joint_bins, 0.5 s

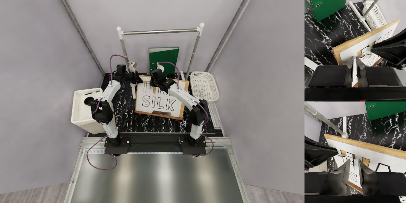R joints 41 107 102 -29 15 35, 420 17 263, 79 31 -53, 14 -93 -34, 20. L joints -11 103 92 -24 42 -7, 444 106 253, 48 -77 -43, -59 -64 48, 4. Camera -175 0 959, 51 2 -86, 0 -100 -2

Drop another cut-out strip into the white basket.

128 128 127 128 128 128 60 128 128 128 128 128 128 13
